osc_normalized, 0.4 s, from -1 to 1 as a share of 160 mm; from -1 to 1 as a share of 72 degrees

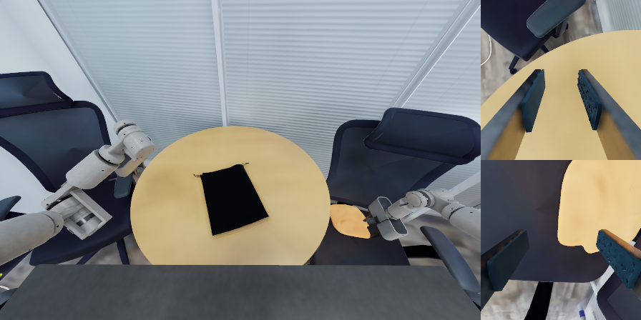R 378 -661 -142, 8 -11 -99, 99 -8 8, 69. L 530 468 133, 27 42 -87, 92 -38 10, 33. Base. Camera 60 0 653, 72 0 -70, 0 -100 0

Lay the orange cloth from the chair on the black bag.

[-0.006, -0.002, -0.022, 0.000, 0.000, 0.000, -0.49, 0.000, 0.000, -0.017, -0.001, -0.002, -0.001, 0.33, 0.000, 0.000, 0.000]
